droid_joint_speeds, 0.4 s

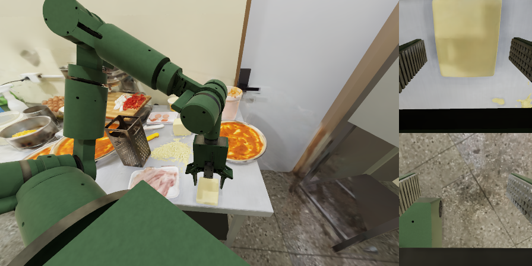R joints 122 -85 71 133 16 -145 -151, 371 -435 -85, 30 -1 -95, 1 -100 1, 85. L joints -60 85 27 -109 -148 65 79, 340 167 52, 0 0 -100, -46 89 0, 84. Torso joints 25. Base. Head 35 38. Camera 99 34 504, 64 45 -62, 57 -82 -1

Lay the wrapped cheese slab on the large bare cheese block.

[0.00, 0.00, 0.00, 0.00, 0.00, 0.00, 0.00, 0.00, 0.11, 0.00, 0.02, -0.08, 0.12, -0.11, -0.10, 0.00, 0.000, 0.000, 0.000, 0.000, 0.00, 0.00]
